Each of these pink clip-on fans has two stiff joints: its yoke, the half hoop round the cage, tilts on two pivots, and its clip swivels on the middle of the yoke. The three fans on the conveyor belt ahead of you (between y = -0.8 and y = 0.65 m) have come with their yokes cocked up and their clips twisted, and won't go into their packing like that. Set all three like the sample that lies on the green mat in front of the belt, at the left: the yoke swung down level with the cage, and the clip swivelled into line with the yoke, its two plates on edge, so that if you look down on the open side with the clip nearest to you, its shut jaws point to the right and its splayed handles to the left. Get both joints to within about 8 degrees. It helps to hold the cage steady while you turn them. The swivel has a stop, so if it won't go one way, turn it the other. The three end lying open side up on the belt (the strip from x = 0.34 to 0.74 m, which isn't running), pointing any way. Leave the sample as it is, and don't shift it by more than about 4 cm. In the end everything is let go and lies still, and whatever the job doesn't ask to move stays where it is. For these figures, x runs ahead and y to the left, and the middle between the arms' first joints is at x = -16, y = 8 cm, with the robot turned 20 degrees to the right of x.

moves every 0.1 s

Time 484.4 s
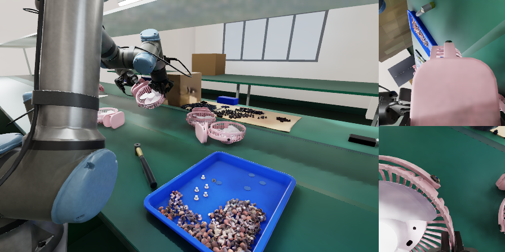C520 R467548498509585552599498486007 L432542520560532427520583553080

R496493502 L501500498497498504490
R496494503
R496494503
R496495503
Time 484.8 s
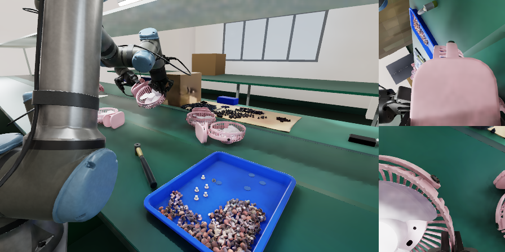C520 R467547498511586550599496486007 L432542520560532427517584552080

R496495503
R496495503
R496495503
R496495503
R496495503 L500500499500500500514
R496495503 L500500498500500500507
R496495503 L496498504500500500507
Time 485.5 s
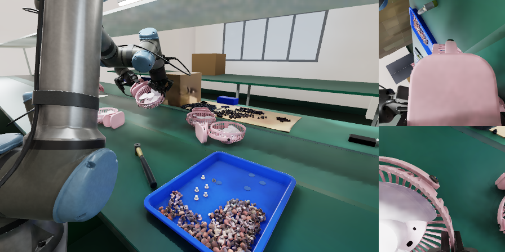C520 R466547498510586551599497486007 L432541520560532427517584551086

R498495502 L492496509
R500495501 L482490522
R500497501 L475487530
R505501498497503502494 L470485536
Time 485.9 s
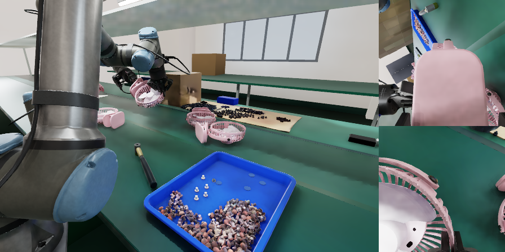C520 R466546498510585551599497486007 L426538528560532427517584552087

R510505496495506505494 L470485535
R516519496488514510494 L477488527
R517531498483520514494 L483492519
R516545503476527518494 L492497508
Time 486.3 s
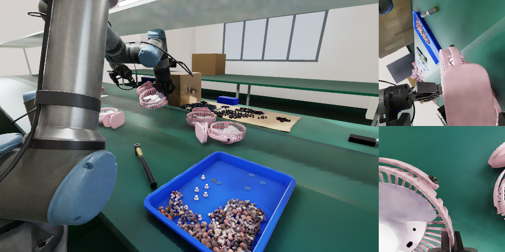C520 R471553498506594535594506467007 L418534537560532427517584552087

R514552506474529519494 L496499504
R510555507477526516494
R508552506482521512494
R505541502490512506494
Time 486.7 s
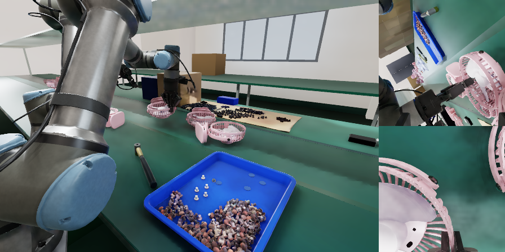C520 R475571500495599509578509438007 L417533538560532427517584552087

R504531501494507503494
R502518498
R501513499
R500506499500500500522
